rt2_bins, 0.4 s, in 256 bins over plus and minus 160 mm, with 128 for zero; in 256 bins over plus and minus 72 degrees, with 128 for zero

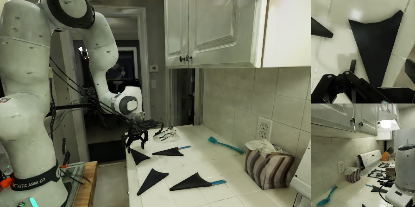R 341 232 33, -3 -2 -100, -95 -31 4, 78. Camera 282 -526 462, 22 95 -23, 97 -24 -4

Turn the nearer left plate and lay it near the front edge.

0 127 128 128 128 128 129 34
